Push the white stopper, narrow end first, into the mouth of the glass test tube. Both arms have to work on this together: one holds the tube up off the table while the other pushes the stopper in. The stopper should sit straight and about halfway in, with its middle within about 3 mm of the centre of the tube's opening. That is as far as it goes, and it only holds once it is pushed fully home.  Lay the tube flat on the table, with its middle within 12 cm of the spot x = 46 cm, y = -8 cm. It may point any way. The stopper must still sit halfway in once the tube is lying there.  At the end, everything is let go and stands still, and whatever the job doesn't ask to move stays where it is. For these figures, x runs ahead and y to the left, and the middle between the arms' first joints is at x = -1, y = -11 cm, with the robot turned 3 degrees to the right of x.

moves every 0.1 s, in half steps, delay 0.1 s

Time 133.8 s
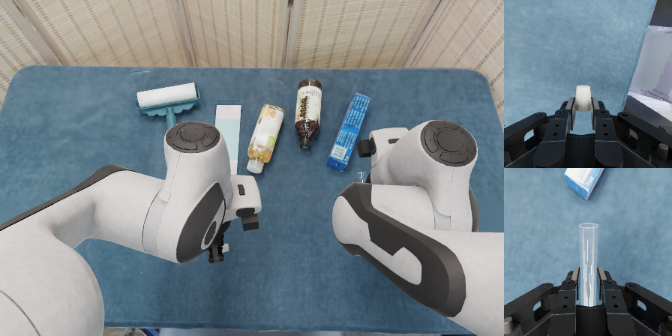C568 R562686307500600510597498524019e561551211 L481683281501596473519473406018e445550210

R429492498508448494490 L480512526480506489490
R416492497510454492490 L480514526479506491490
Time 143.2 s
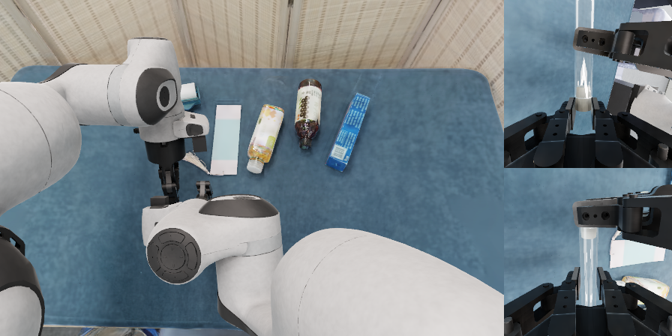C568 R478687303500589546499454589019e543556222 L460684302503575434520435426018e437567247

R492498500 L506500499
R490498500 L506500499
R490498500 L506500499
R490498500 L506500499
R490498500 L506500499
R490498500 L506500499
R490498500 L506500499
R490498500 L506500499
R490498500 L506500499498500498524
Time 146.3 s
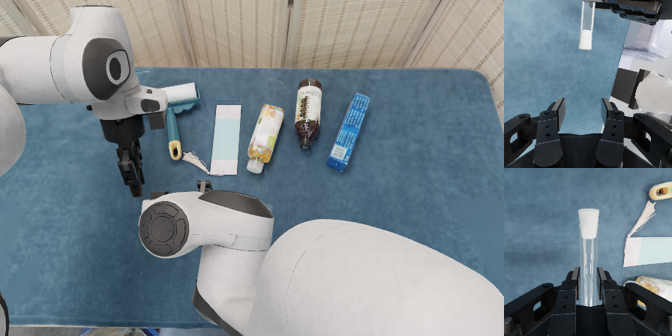C568 R478693302508595530497470595019e542559227 L440672309504582442521443421042e432562240

R480552508463504492490 L419462461532504503500
R480552506463504492490 L419464461532504503500
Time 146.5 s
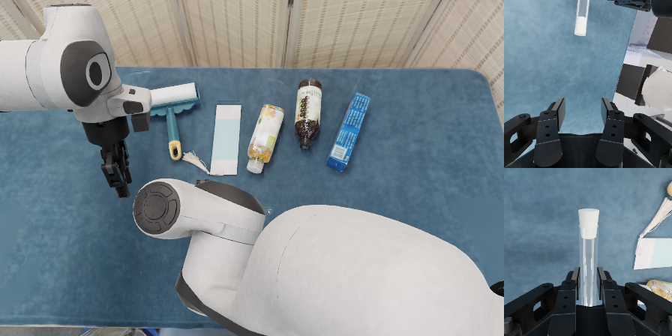C568 R478697302512597522497478598019e541562231 L434669308504586448521449417042e432559234

R480550506463504492490 L422468462530504503500
R480544506467504492490 L430472464528504504500
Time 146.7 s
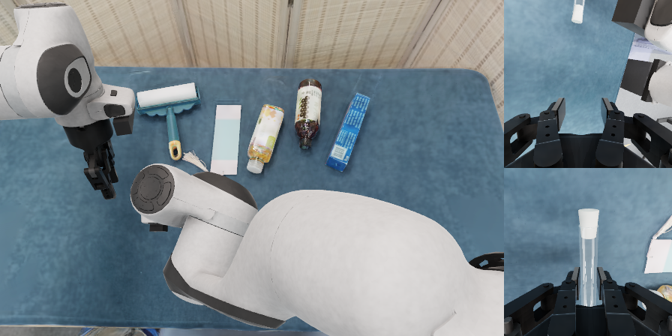C568 R479701301516598513497487599019e540565236 L428667307504589455521455413042e432556228

R478534505472504496490 L442478466524502503500
R478532505482502500490 L465488472518502504500
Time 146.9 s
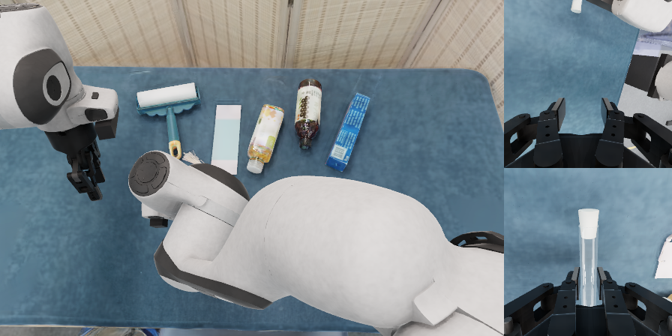C568 R479704302518598506498494600019e539569240 L423665305503591460521460411042e432553224

R479530503489502502490 L481494475512504503500
R482526500493502503490 L492500480508504502500
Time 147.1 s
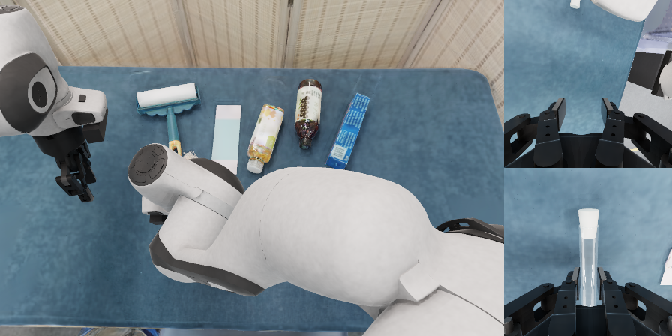C568 R478707302519598503498497600019e538571242 L422664304503592462522462410042e432552221

R485522501495502503490 L495502485506504501500
R485512503 L497502487504504501500
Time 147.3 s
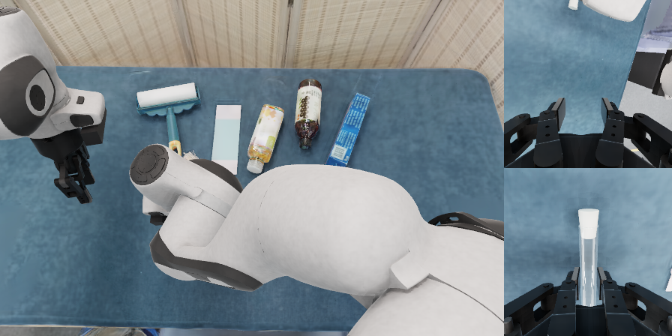C568 R478709301519598502498499600019e538573243 L422664304503593462521463410042e432552220

R487508505 L497500487504504501500
R486510507 L497498487
